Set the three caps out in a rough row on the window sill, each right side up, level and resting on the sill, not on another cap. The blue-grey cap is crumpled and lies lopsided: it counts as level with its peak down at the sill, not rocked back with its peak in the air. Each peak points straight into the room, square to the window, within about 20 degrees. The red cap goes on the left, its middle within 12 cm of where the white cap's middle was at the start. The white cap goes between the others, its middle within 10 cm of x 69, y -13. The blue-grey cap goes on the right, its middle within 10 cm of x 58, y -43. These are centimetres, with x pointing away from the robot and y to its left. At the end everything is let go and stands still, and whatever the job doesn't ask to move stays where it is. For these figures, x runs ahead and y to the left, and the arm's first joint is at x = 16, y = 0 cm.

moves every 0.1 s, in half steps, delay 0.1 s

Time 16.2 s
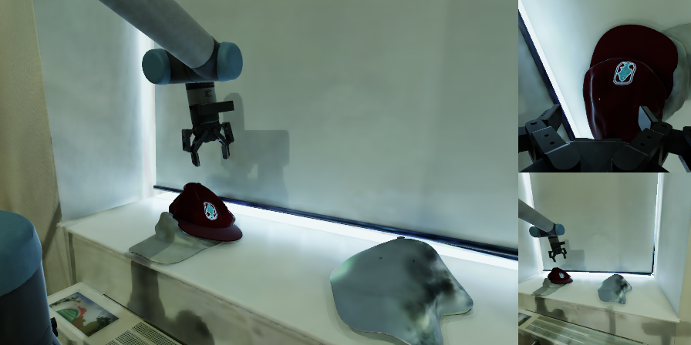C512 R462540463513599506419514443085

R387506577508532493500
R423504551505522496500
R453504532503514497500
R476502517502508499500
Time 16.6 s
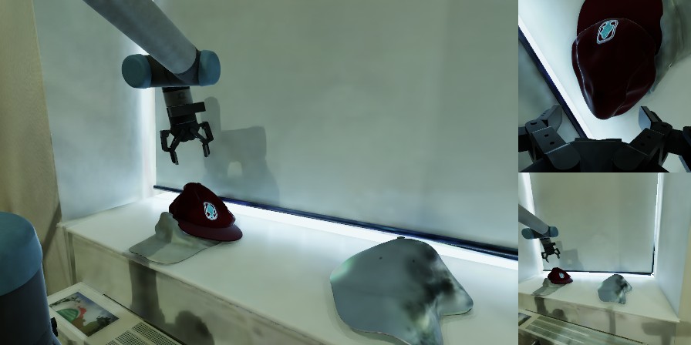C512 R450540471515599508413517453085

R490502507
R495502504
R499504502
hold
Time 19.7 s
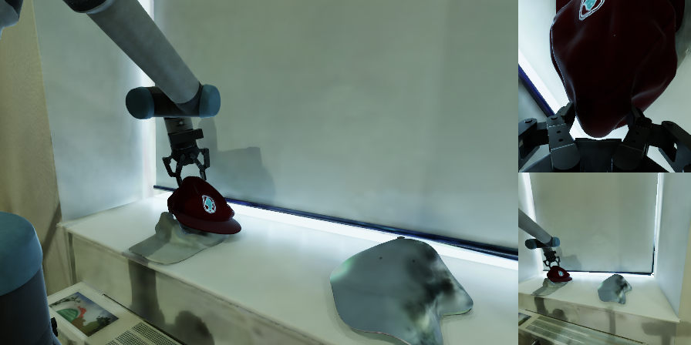C512 R449556474516598507410517459056

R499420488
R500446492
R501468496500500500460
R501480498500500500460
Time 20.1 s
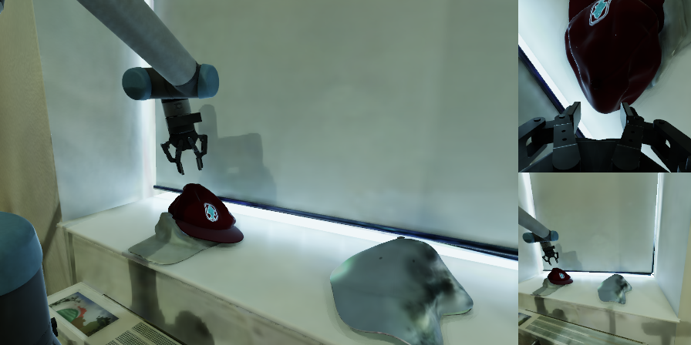C512 R449546473516599507410517459037

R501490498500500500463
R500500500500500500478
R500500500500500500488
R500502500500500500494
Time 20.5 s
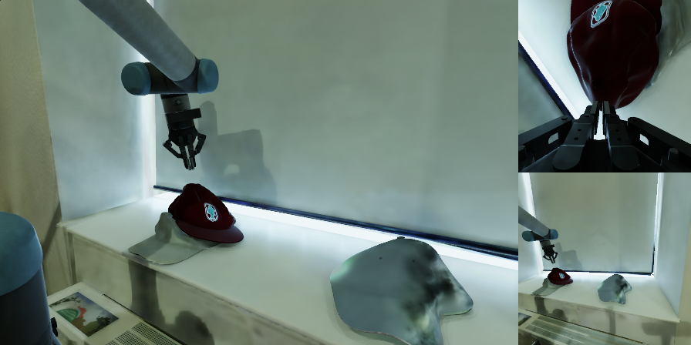C512 R449544473516599507410517459004

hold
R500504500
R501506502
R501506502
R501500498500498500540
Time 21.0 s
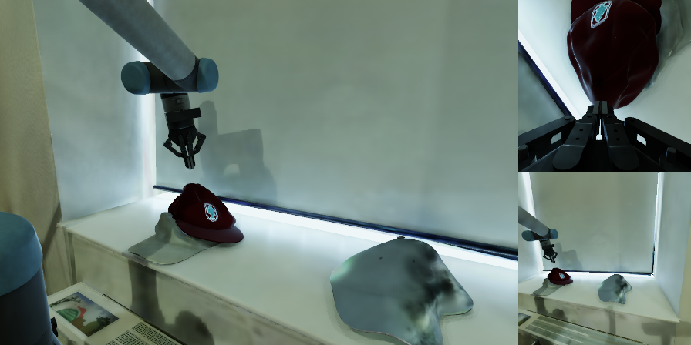C512 R449544473516598507410517459001

R502494493500498500540
R503488489500496500540
R502482487500496500540
R502486487500496500540
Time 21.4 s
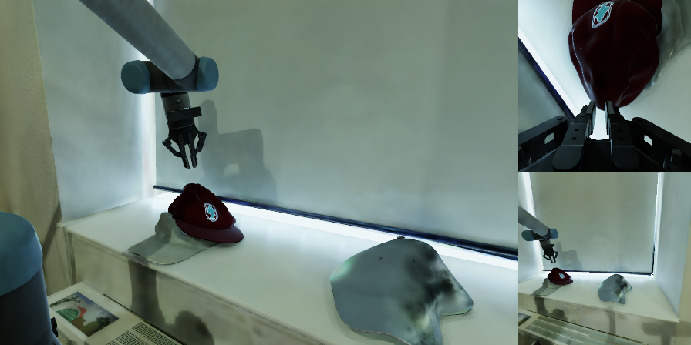C512 R449543472516598508411518458028

R501490489498496501540
R500496492498498501540
R498500494498498501540
R499502496498500501535
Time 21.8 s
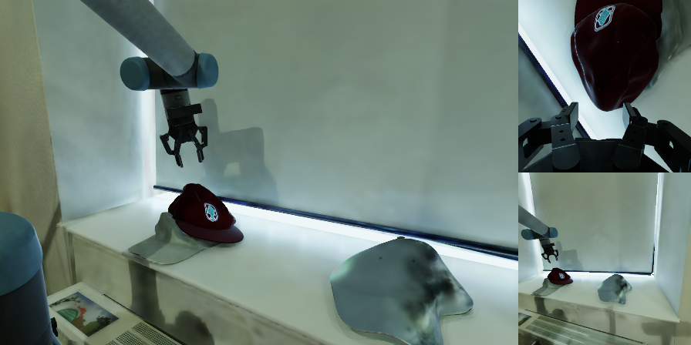C512 R449541472516598508411518457057

R499502496500500500521
R499500498500500500507
hold
hold
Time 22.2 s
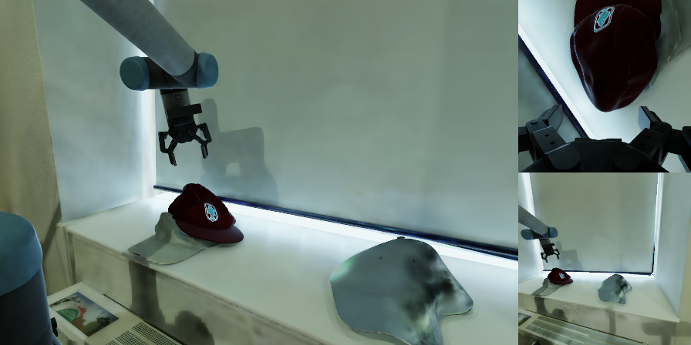C512 R449541471516598507411518457085

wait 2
R499534498
R499564496
R499592496
R500610494
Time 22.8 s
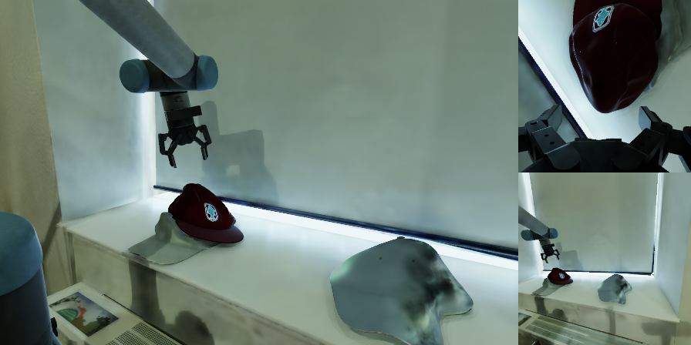C512 R449545471516598508412518457085

R503608497
R504602499
R506592500
R509584502
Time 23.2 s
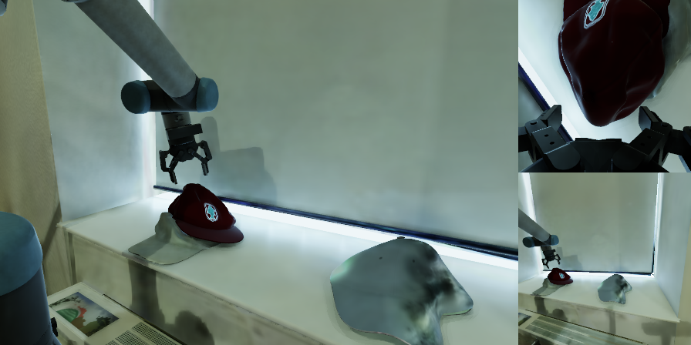C512 R449556471516598508412518457085

R507562502499502502460
R504544501499502502460
R502528501499502502460
R500516500
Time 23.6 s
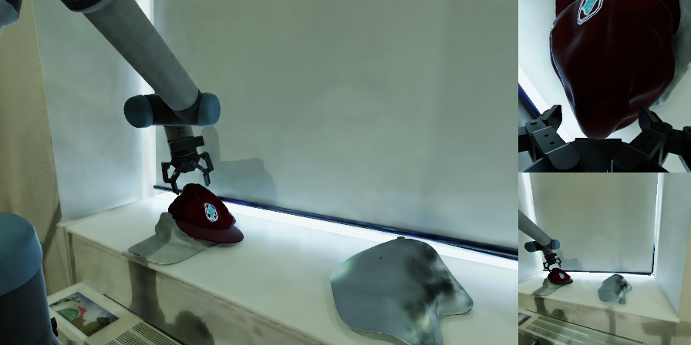C512 R450563471516598508411518457079

R500512500498500501460
R500510500498500501460
R499510498498500501460
R499510498498500501460
